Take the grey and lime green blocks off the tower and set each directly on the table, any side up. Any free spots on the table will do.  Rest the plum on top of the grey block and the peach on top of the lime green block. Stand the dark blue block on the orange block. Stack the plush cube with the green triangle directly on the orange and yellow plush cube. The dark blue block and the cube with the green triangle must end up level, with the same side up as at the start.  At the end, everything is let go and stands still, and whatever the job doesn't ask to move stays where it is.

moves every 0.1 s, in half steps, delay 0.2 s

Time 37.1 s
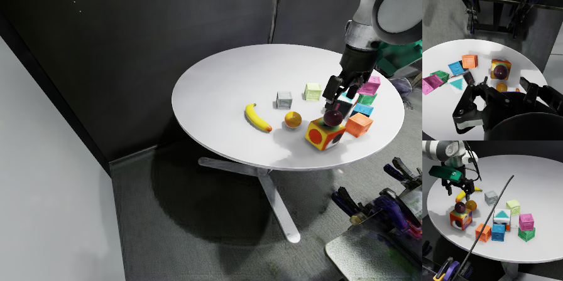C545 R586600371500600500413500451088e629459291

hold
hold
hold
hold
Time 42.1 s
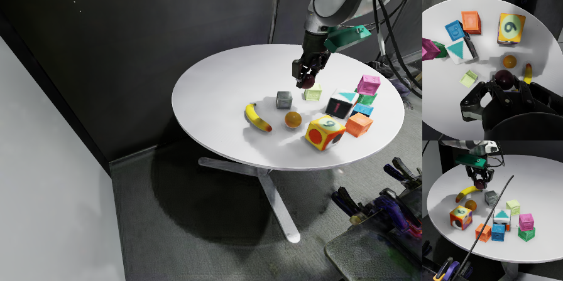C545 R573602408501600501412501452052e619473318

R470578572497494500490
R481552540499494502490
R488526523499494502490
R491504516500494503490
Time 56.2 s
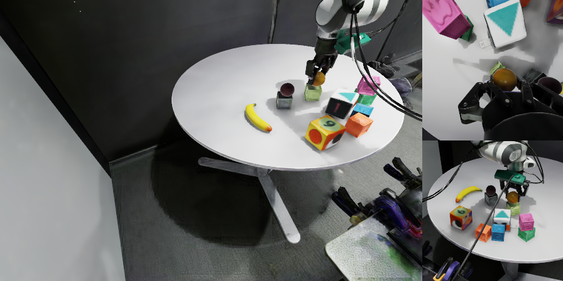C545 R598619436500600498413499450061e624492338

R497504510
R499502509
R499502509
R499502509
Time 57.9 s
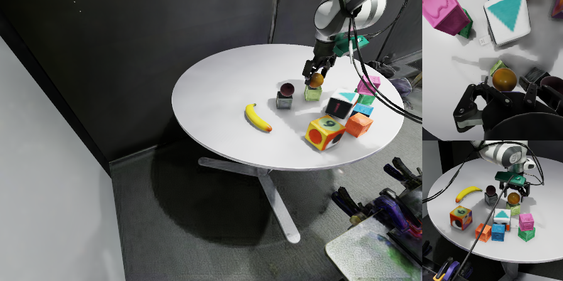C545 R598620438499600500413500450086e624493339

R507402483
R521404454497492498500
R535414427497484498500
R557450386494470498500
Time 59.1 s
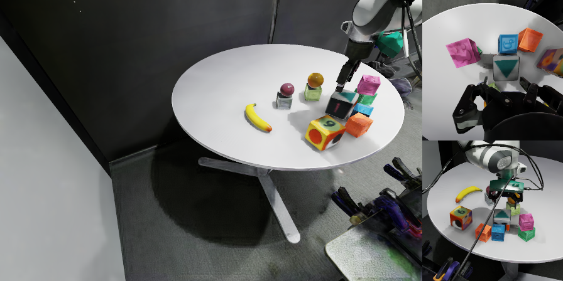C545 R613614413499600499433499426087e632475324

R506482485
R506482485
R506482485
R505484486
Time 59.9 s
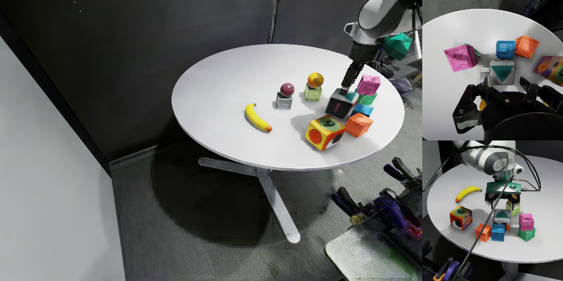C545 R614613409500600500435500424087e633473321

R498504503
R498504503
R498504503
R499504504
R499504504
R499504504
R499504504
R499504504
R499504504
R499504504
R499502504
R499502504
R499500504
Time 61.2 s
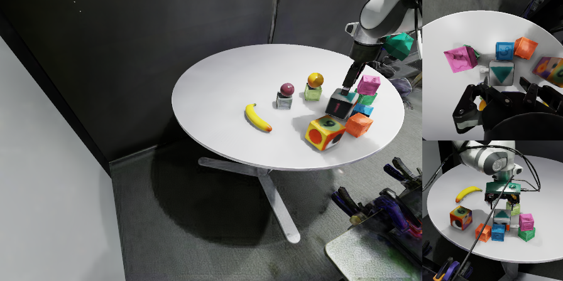C545 R614613409500600500435500424087e633472321

R499500504
hold
hold
hold
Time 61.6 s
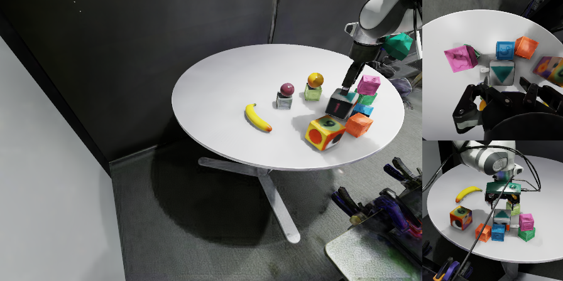C545 R614613409500600500435500424087e633473321

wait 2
R500506500
R499512502
R499516502
R499520504
R499520504
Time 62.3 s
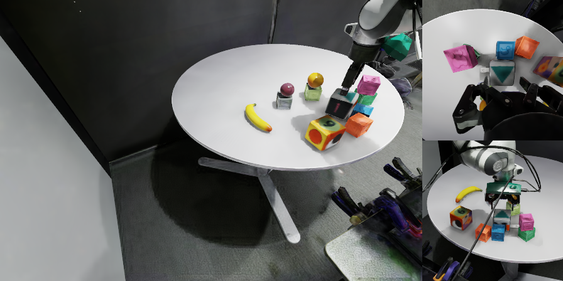C545 R614614409500600500435500424087e633473322

R499522504
R500518503
R500518503
R502516504
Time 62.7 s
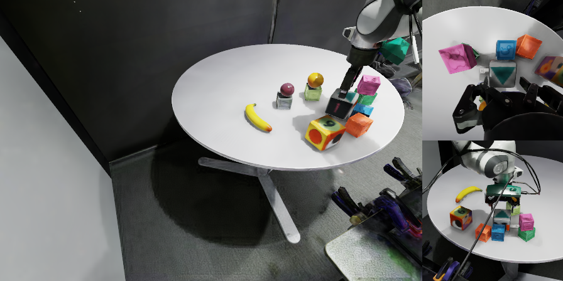C545 R614617409500600499435499424087e633474323

R502518504
R502516504
R503516502
R503518502
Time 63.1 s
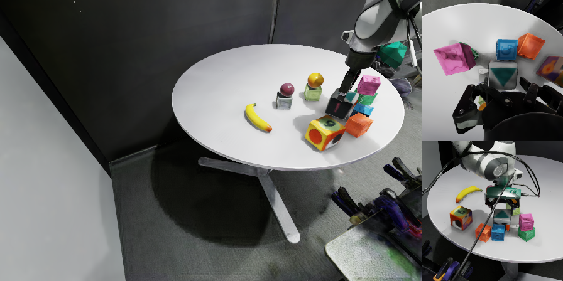C545 R614620409500600499435499424087e633476325

R503518502
R503516502
R503518502
R502518504
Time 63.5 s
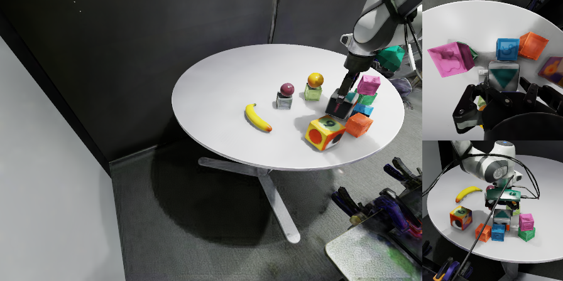C545 R614622409499600499436499424087e633477326

R504518505
R504514505
R503508502
R503504502
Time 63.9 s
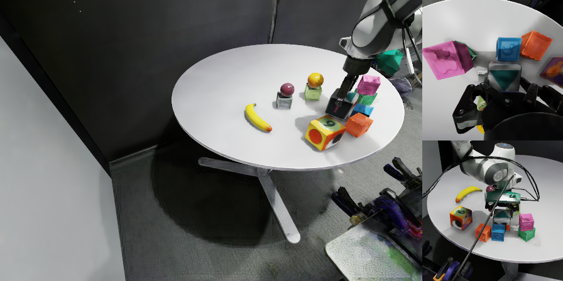C545 R614625409499600499436499423087e632478328

hold
hold
hold
hold
hold
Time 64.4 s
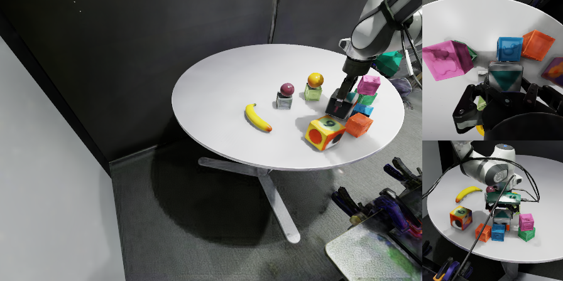C545 R614625410499600500436499423087e632479328

hold
hold
hold
hold
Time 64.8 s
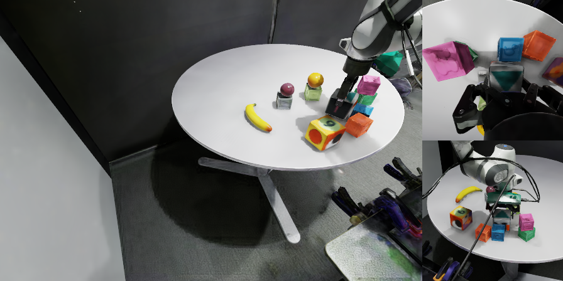C545 R614625410500600500435500424087e632479328

hold
hold
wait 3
R500500500500498500460
R500500500500498500460
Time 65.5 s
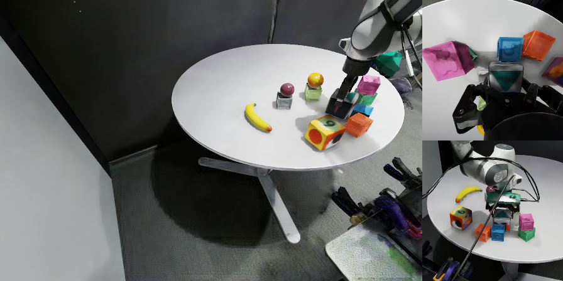C545 R614625410500600500435500424087e632479328

R500498500500500500460
R498498499500500500460
R500502497499500502460
R500500497499500502460
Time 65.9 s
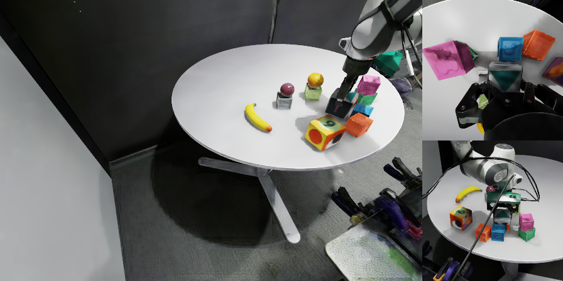C545 R614625410500600500435500424075e632478328

R500500497499500502460
hold
R500480497
R500458497
R496412492499504502490
R494368488499510502490
R481334472499518502490
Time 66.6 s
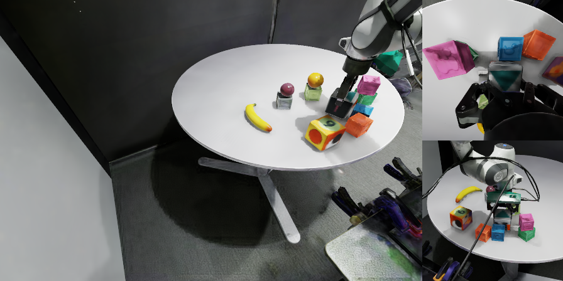C545 R614624410500600500435501424075e632477327

R471316455499526502490
R456336427497530500490
R446360407497532500490
R431402384497534500490
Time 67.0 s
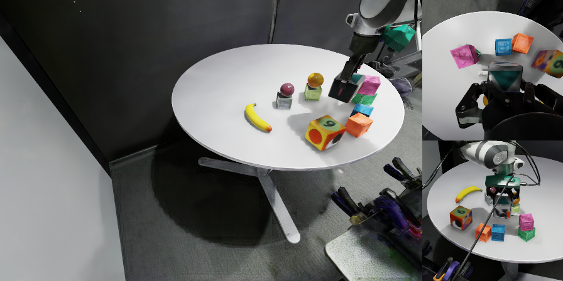C545 R612605411500600501429501429075e632470317

R423434371499534502490
R410468354499536502490
R404488342499538502490
R410514352499534502490
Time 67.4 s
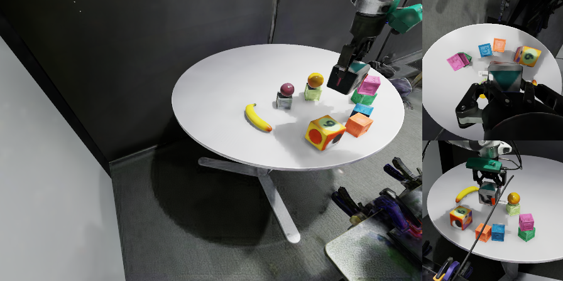C545 R601591398501600501419501442075e631462302

R418534367502530501490
R450546408502522501490
R475550443503516502490
R496532475503510502490
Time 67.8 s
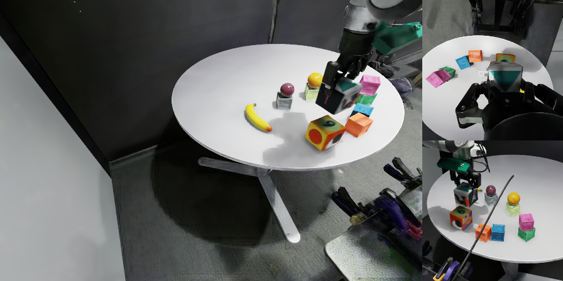C545 R586595378501600499411500455075e629460293

R500516493502506501490
R500502500
R500496503
R500494503
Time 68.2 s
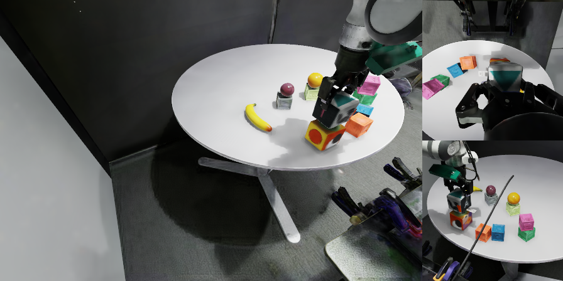C545 R584601372500600499409500459075e628460294

R500494503
R500494503
R500494503
R502494501
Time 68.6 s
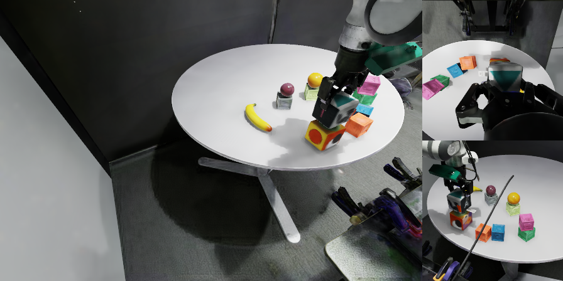C545 R584601372500600499409500459075e628460294

R502494501
R502494501
R502494501
R500496500
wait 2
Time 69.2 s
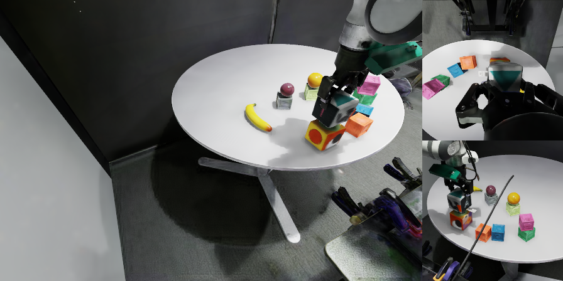C545 R584600373500600500408500460075e628460294

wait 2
R501508498
R500516500
R500526500
R500534500
R500538500
R499538502
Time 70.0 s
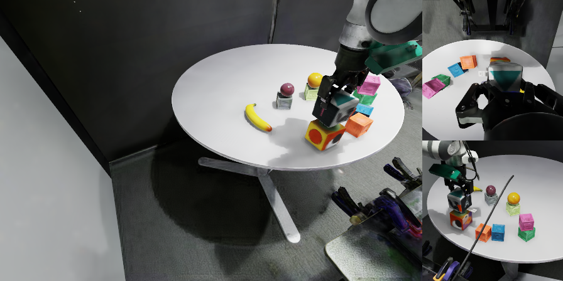C545 R584600373501600500409500460075e628460294

R499532502
R498524503
R498518503
R499516504
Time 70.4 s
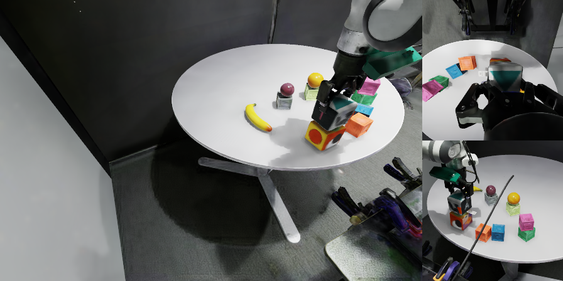C545 R584603373501600500409501459075e627460296

R499514504
R499514504
R499514502
R499512502
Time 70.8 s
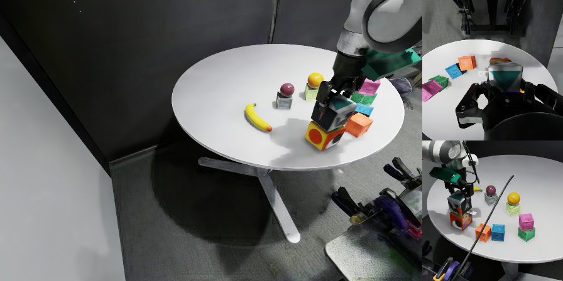C545 R584604373501600500409500459075e627461297

R500506500
hold
hold
hold
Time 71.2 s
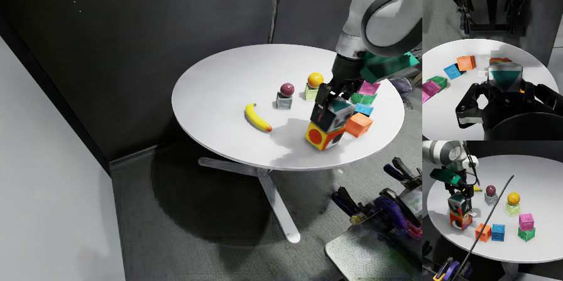C545 R584605373500600500409500460075e627461298

R500500500500500500514
R500498500500500500513
R500498500500500500513
R500498500500500500508
R500478500
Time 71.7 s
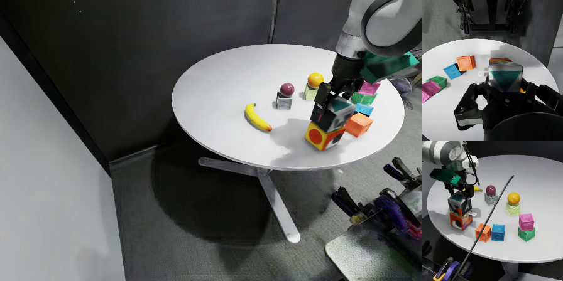C545 R584605373500600500409500460084e627461298

R500460500
R507426505500490500500
R514394505500480500500
R540392514497456500500
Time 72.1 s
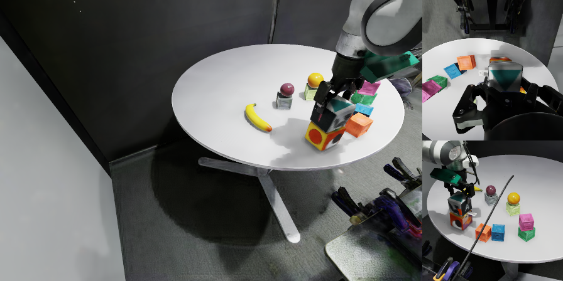C545 R584604373500600500409500459088e627461297

R559404520497438500500
R576444525496422502500
R581478528496414502500
R575506526494408501500
